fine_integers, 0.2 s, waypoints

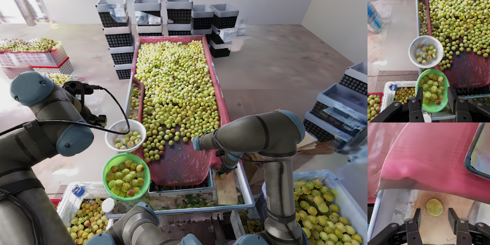R 449 -279 51, 13 0 -99, 29 -96 4, 49. L 372 308 577, 48 -1 -88, 0 -100 1, 45. Camera -81 -9 1083, 68 -2 -73, 0 -100 2
44908,-27887,5111,30799,4641,2073,4949,37234,30769,57663,30360,27,7693,4475

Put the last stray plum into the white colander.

44951,-27911,4526,30785,4526,2163,4957,37238,30765,57646,30359,12,7709,4471
